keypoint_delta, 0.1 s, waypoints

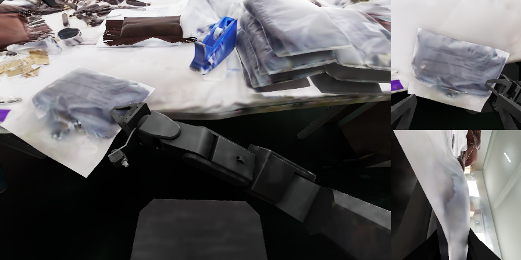R -200 299 228, -90 4 44, -4 -100 2, 23. L -293 95 320, 4 99 14, 99 -1 -17, 99. Base. Camera 337, 0 86 52, 100 0 0

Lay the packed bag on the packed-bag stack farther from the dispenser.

R499459496500473505503519504 L495493511491501501500497501 B500500500
